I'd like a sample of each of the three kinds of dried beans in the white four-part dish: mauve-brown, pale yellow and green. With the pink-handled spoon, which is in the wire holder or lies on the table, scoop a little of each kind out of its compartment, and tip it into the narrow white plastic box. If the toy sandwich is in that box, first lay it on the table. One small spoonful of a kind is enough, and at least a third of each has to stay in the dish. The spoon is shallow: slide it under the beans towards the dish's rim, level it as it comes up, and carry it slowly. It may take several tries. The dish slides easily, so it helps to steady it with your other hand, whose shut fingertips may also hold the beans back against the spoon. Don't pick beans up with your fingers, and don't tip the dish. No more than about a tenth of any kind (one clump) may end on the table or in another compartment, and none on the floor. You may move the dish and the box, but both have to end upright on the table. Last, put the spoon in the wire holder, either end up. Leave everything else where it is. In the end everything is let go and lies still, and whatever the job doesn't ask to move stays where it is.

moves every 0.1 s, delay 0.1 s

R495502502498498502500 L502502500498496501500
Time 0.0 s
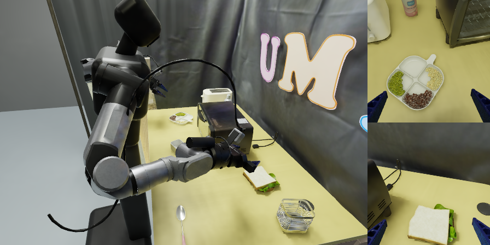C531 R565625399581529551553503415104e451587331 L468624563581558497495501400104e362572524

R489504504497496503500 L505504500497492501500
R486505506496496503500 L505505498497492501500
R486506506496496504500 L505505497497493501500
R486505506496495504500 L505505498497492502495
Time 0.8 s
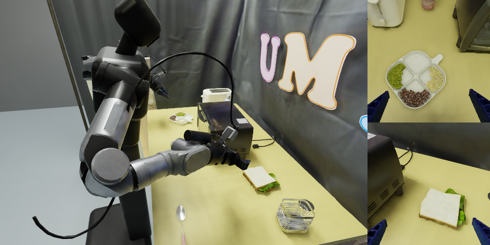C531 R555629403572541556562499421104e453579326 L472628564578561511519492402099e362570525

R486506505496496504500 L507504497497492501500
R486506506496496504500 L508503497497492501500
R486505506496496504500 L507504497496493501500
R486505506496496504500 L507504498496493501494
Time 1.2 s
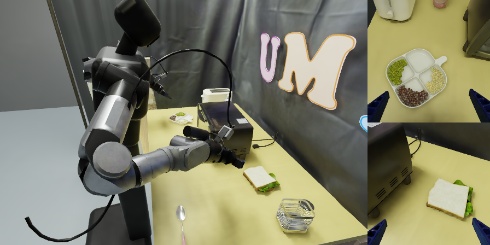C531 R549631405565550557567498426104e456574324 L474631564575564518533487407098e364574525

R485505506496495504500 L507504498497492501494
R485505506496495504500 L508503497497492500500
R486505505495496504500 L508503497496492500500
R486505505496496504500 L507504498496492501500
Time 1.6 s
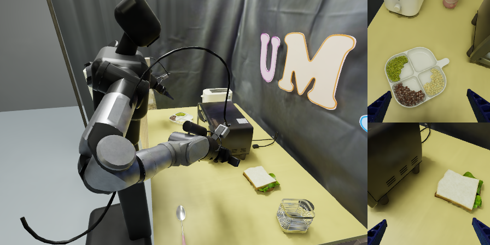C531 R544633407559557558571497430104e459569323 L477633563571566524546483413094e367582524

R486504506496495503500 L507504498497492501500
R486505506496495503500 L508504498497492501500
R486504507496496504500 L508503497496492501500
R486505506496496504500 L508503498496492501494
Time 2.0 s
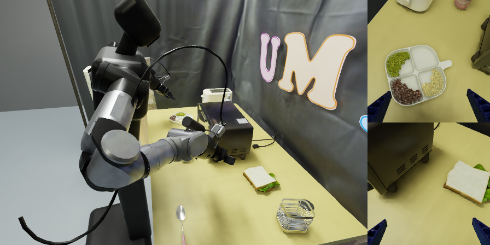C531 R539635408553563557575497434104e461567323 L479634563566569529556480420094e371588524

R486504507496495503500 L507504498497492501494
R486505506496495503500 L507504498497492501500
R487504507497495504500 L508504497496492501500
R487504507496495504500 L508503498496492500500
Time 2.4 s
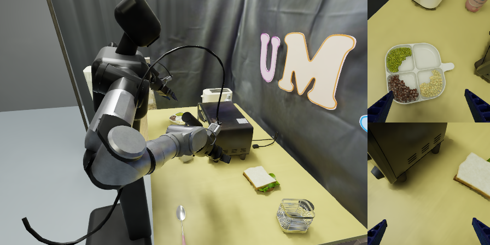C531 R533638411545569557580497440104e465564323 L481637563560572534568477430089e378595525

R488503507496495502500 L508504498497492500500
R487503508497494503500 L507504498497492501500
R487504507496494503500 L507504497496493501500
R488504508496495502500 L507504498496492501494
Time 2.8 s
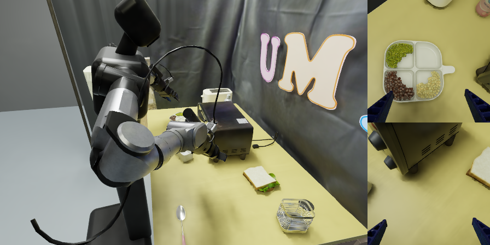C531 R528639414538574556584497447104e469564323 L483638563555575538576475440087e385601526

R488503510497494502500 L507505499496491501494
R488503510497494502500 L508504499497492501500
R489503508497495502500 L507504499497492501500
R488503510497494502495 L507504498496492501500
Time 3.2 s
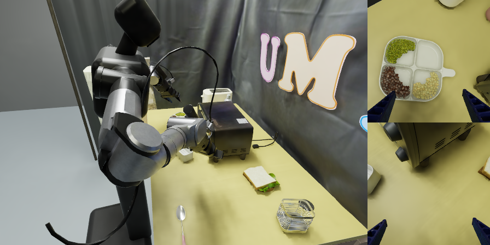C531 R524641417532577555588497453104e473565325 L485640563549577540583473451083e392605527

R489503511497493502495 L506505498496492502500
R489502511498493501500 L507505499497491501500
R490502510498494501500 L507504499497492501500
R489503511497494501493 L506505498496492501494
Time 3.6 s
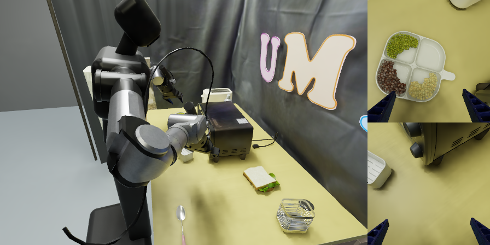C531 R519642420525580554592497461099e476568327 L487642563542581542589473463083e400609527

R489502512497493501493 L507504499496492501494
R489502513498493501500 L507505498496492502500
R490502512498493501500 L507504499497491501500e517500508
R494501507499496501500 L504503499498495500500e507496509
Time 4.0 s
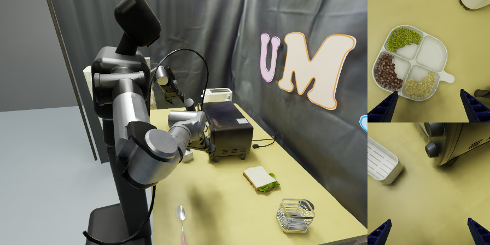C531 R515643425519583553596497471093e481573330 L490644562535584542593472478078e408610529

R495501508499496500493 L503503500498496501500
R492502510498494501493 L504504499497493502500
R492502512498493501500 L507504499497492502500
R493502512498493500500 L507504499497492501500e515498507
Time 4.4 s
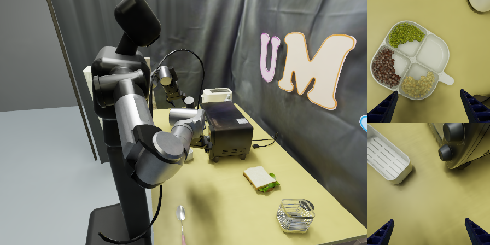C531 R512644430513584552598497479086e484576333 L492646562529586542596474489078e412610531

R494502508499495500500 L504503499498495500500e507495509
R495501508499495500494 L503503500498496501494
R494502510498494500494 L505504499497493502494
R493502513499493500500 L506504499497492501500
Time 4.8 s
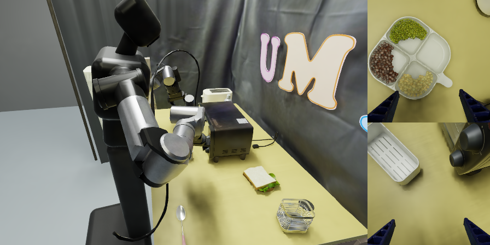C531 R509644434509585552599497488081e488579337 L493647562523588542597475499073e417609533

R493502512499493500500 L506504499497493501500e513496507
R494502508498495501500 L504503499497494501500e508493510
R494501509498494500493 L504502500498495501500
R494502511499493500493 L504504499497493502500
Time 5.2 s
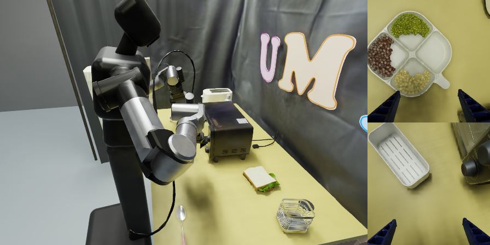C531 R507645437505586551600497496078e491582341 L495649562519590540597476507073e422608535

R493502513499493500500 L505505499497492502500
R493502512498493500500 L506504499497492501500
R495501509499495500500 L504503500498495501500
R495502509499495500493 L504503500498495501494
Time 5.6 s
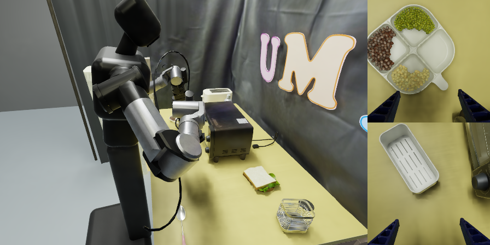C531 R505645442500587550600497505074e495585347 L497650562514592538596478519073e427606538

R493503510498493500493 L504504499497493501494e509488513
R493502512498493500500 L505503500497493502500e511487513
R493502512498493500500 L506503500497493502500
R494501509499494500500 L504503500498494501500
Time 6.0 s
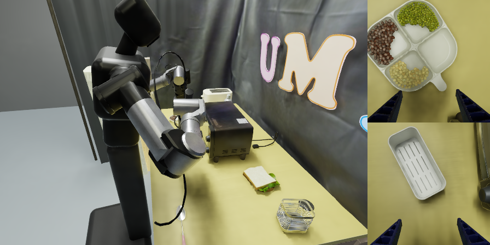C531 R501646447495588547599497516068e498588353 L499652561507594534593481531067e431602542

R495502509499495500494 L503503500498494501500
R494502510498494501494 L504504499497493501500e510490509
R493502512498493501500 L506504500497492501500e511488509
R494502512498493500500 L506504500497493502500
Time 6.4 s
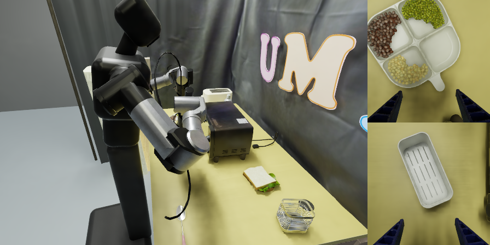C531 R499647451491589545597498524063e501589358 L500654561503595531590484541067e434600543

R494502509499494500500 L505502500498495501500
R494502509499494500493 L504503499498494501494
R493502510498494500493 L504504499497493501494e509488508
R494502511498494500500 L505503499497492501500e509484511
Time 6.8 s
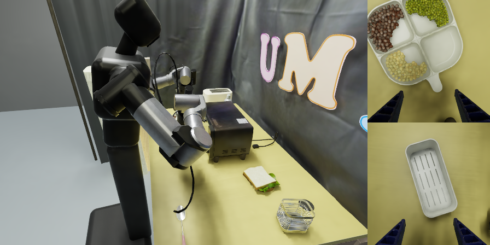C531 R496647456487590542594498534056e504590365 L502655560498596526585488552062e439598544

R494502510498494500500 L504502502498493502500
R495502509499494500500 L505503500498495501500
R497501505499497500500 L503502500499497500500
R497501504499498500494 L503502499498497500500e504487509
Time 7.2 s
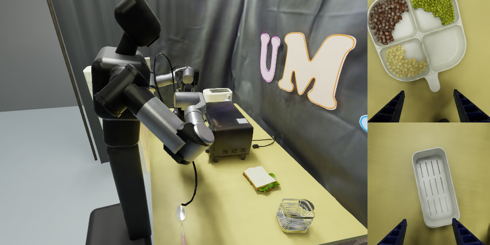C531 R494648459484590540592499540056e506591370 L503656561495597524582490557062e441594546

R496501506499496500494 L504502499498496501500e505484511
R496501506499496500500 L503501503500496501500
R497501506499496500500 L503502500499496500500
R496502505499496500500 L503502499498496500500
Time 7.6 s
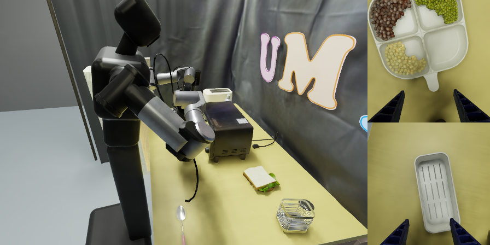C531 R493648462482591538589499545051e507591374 L504657561493597522578492562062e443591548

R497502504499497500500 L504501499498497500500e506488506
R497501504 L504501500499497500500e505485508
R498501504499498500500 L502500503500498501500
R498501503499497500500 L502501499499498501500
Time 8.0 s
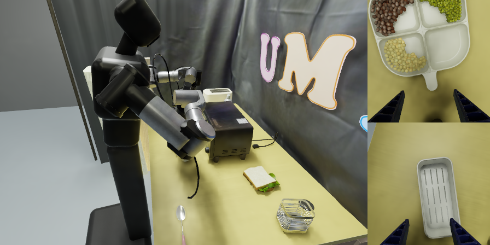C531 R491649464481591536587499549051e508591377 L505658560491598519575494566062e445588550

R498501503 L502501500
R498501502499498500500 L501501499499498500500e503490505
L502501499499497500494e504488506
L503501502500496501494
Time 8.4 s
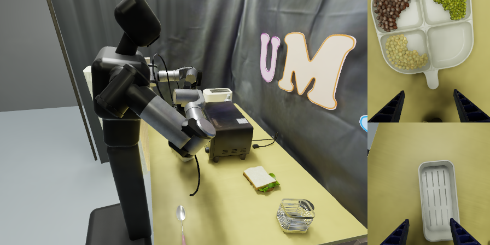C531 R491649464480591535586500550051e508591379 L505658560490598517573495569059e446586550

L503502500498496501500
L503502499498496501500
L504502500498496501500
L504502499498496500500e506491502
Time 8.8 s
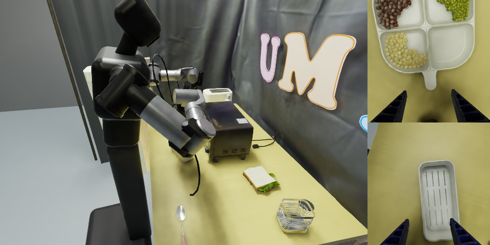C531 R491649464480591535586500550051e508591379 L507660560488598514568498573056e449585550

L503501499499496500500e505490503
L502501502500496501500
L503501500499497501500
L502501500
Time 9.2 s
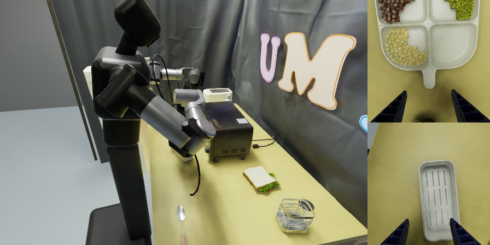C531 R491649464480591535586500551051e508591379 L508660560486598512564500577056e451583550

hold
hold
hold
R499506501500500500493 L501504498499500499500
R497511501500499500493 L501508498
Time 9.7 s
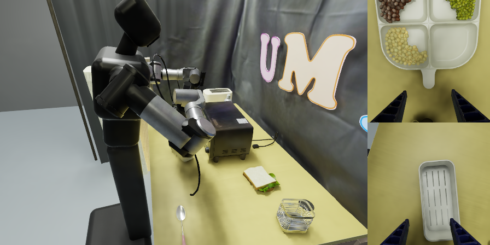C531 R491650464480592535586500551047e508592379 L508661560487599511564500577056e451583550

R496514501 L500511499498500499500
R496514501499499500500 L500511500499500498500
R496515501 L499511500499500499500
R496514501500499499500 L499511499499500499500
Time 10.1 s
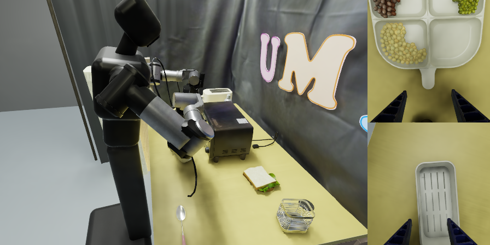C531 R489656465480592534585500552044e506594380 L509665559489599509564500577056e450584549

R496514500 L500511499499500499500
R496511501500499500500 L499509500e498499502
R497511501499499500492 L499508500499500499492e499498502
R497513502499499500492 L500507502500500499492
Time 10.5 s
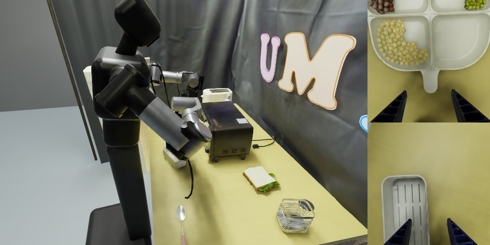C531 R488661465480592532584499554039e504596380 L509669559491599508565500576051e450585549

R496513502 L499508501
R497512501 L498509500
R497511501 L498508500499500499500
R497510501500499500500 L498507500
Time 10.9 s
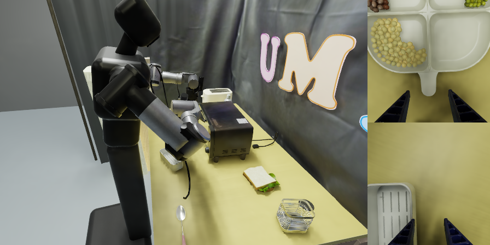C531 R487665466480593532584500554037e503597381 L509671559492599507565500576049e450586548

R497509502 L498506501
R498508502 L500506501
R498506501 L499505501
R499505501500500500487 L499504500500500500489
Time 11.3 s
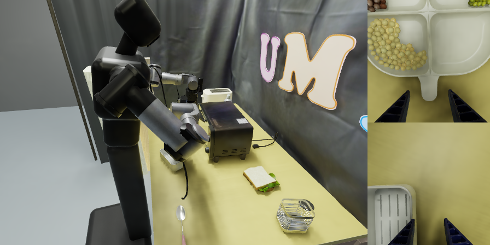C531 R486668466479593531583500555037e502599382 L509673559492599507565500576049e450586548

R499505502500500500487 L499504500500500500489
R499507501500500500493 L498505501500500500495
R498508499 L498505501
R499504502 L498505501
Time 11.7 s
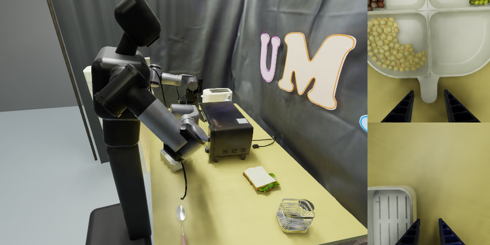C531 R486671467479593531583500556024e501599383 L509675559492599507565500576039e450587548

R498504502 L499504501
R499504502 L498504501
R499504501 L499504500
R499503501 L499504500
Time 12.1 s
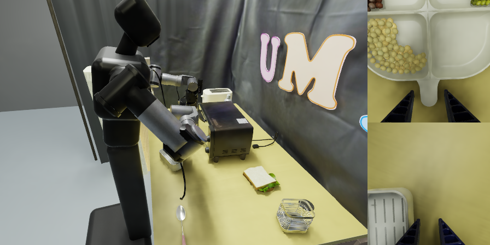C531 R485672467479593531583500556024e501600383 L509676559492599507565500576039e450587547

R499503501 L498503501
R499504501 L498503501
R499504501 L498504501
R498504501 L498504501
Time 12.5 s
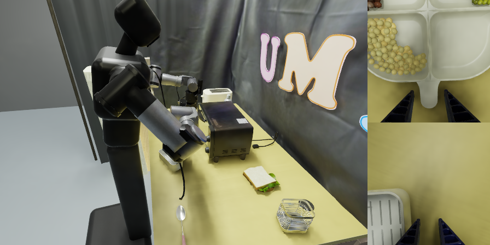C531 R485673467479593531583500556024e500600383 L509677559492599507565500576039e450588547

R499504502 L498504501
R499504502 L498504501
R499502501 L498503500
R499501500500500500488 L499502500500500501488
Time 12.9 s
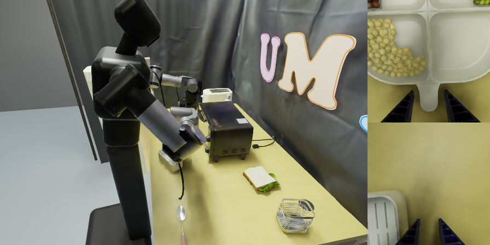C531 R485675468479593531583500556021e500601384 L509678559492599507565500576036e450588547

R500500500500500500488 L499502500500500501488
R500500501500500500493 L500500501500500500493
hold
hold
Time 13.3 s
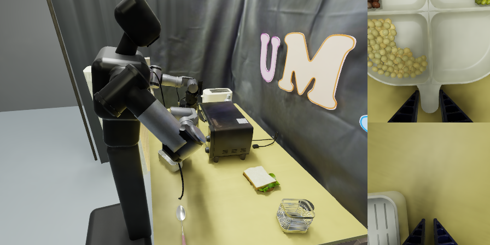C531 R484675468479593531583500556012e500601384 L509678559492599507565500576027e451588547

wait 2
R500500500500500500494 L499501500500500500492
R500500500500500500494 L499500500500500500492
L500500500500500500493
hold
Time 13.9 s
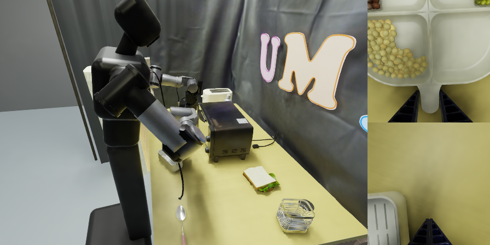C531 R484675468479593531583500556002e500601384 L508678559492599507565500576027e450588547

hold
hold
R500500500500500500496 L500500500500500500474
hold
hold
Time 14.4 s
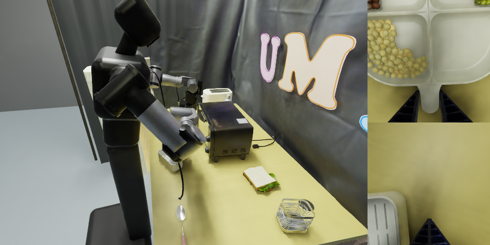C531 R484675468479593531583500556000e501600383 L508678559492599507565500576027e450588547

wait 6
R501481492500497500520
R502462484500494500520
R503470484501496499535
R500488485501498499524
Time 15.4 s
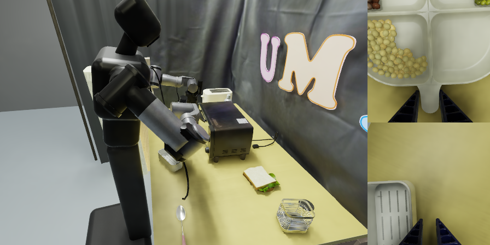C531 R485665463478593530580500560030e503597380 L508678559492599507565500576027e450588547

R497496485500499500512
R498496489
R498496491
R498497492
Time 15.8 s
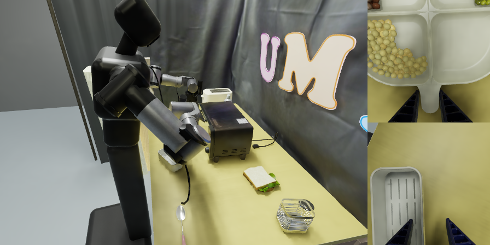C531 R485664457478593530580499561041e503596374 L508678559492599507565500576027e450588547

R498498493
R499498493
R499497493
R499498495
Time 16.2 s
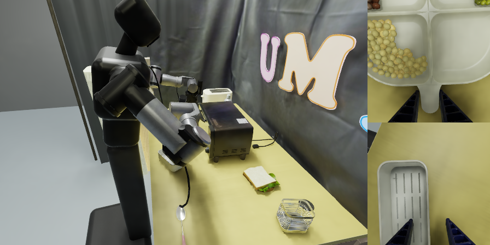C531 R485663454478593530580500560041e503595372 L508678559492599507565500576027e450588547

R499499498
hold
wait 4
R498510503
R496518505
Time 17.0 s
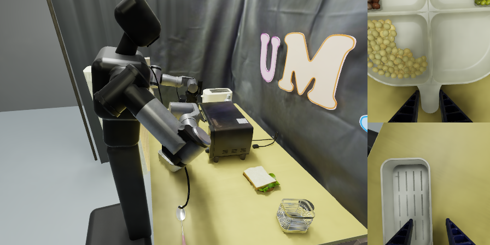C531 R485664455478593530580499561041e502595372 L508678559492599507565500576027e450588547

R495519504499499501500
R497516504
R499510502
R498508501500500500480
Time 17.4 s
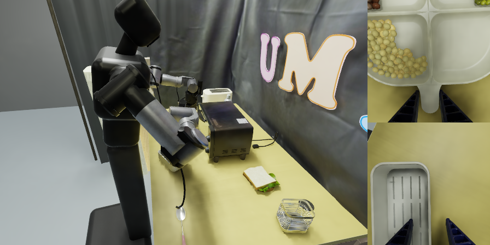C531 R483670457477593530579500561037e501598373 L508678559492599507565500576027e450588547

R498508502500500500480
R497509502500500500490
R498508502
R498508501
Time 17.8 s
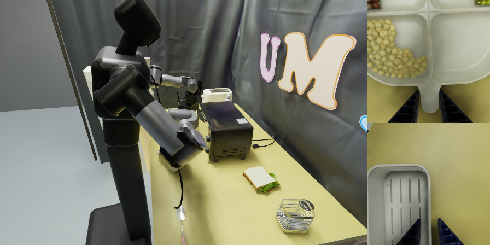C531 R482673457477593530579499561022e500599374 L508678559492599507565500576027e450588547

R499508502
R499506501
R499503500499500500477
R500502500499500500477
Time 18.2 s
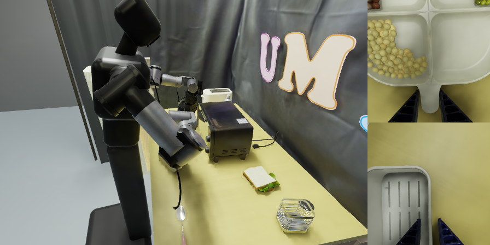C531 R482675458477593530579500561006e499600375 L508678559492599507565500576027e450588547

R500501500500500500491
hold
hold
hold
hold
R501502499
R501502499
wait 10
R504497496 L496500498500501500490
R506492494 L493500496500503500490
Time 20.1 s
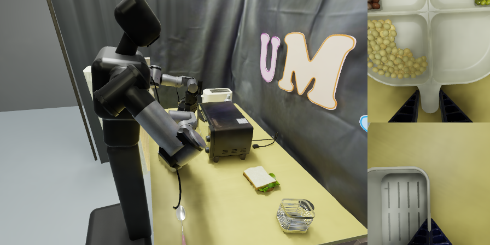C531 R482674457477592530579500561003e499600374 L508678559492599507565500576027e450588547

R507489494499501500498 L491500495500504500490
R505492497 L493500496
R507496494500503499497 L493500496500502500490
R508498490500505499497 L493500496500502500490
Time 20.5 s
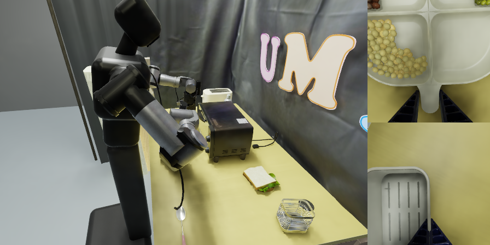C531 R485671455478593530580500560003e500598371 L505678557493599507568500573027e446588548

R508498488500506500497 L493500496500503501490
R508498489500506500498 L493500496
R508499489500506500497 L492500496500503500490
R507499491501505500497 L492500496
